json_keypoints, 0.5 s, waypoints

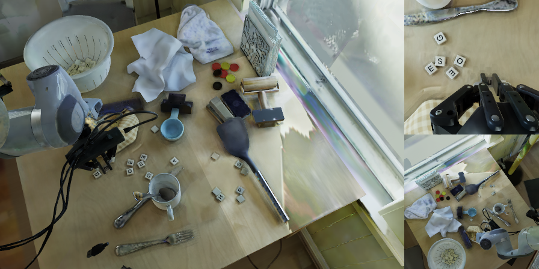R 469 176 41, -8 -29 -95, -97 23 1, 17. Camera 393 -240 897, 35 29 -89, 65 -76 1
{"arm": {"points": [478.6, 210.7, 155.0, 486.9, 171.9, 40.3, 450.8, 180.3, 40.8]}}

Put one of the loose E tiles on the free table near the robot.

{"arm": {"points": [381.7, 272.5, 158.0, 392.6, 235.3, 43.7, 366.4, 236.9, 43.7]}}
